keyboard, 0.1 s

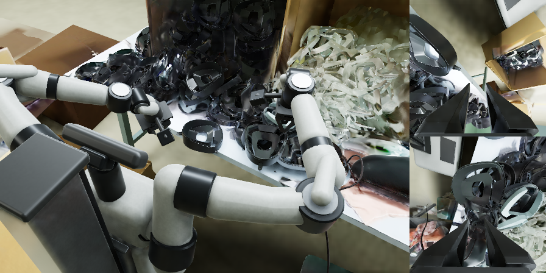R 232 675 731, -1 100 5, 20 -5 98, 30. L -150 761 806, 6 95 30, -89 19 -42, 30. Camera 843, 0 70 71, 100 0 0

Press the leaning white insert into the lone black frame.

R> d3 w4 e2 L> d2 i1 e1
